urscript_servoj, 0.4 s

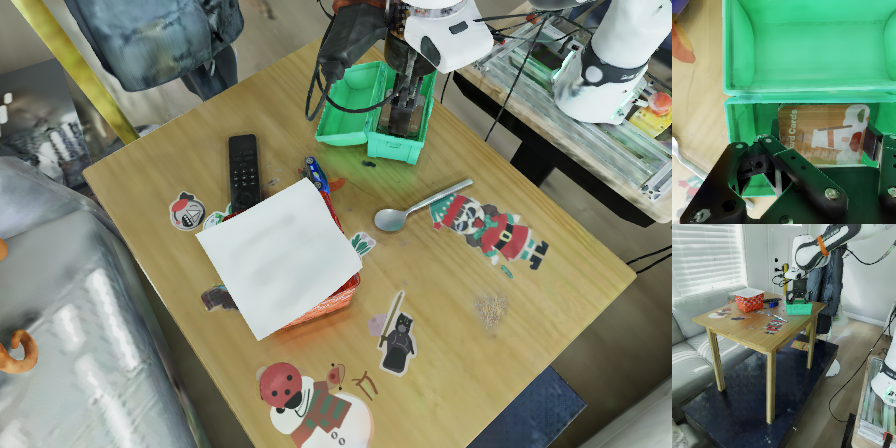R joints 7 -3 -18 -125 -1 123 -135, 518 -95 25, 0 0 -100, -81 -59 0, 71. Camera 873 178 550, -28 -34 -90, -77 64 0
servoj([0.1290, -0.0483, -0.3061, -2.1788, -0.0111, 2.1395, -2.3605])
rq_move(49)

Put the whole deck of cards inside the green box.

servoj([0.1247, -0.0460, -0.3036, -2.1767, -0.0108, 2.1390, -2.3628])
rq_move(11)
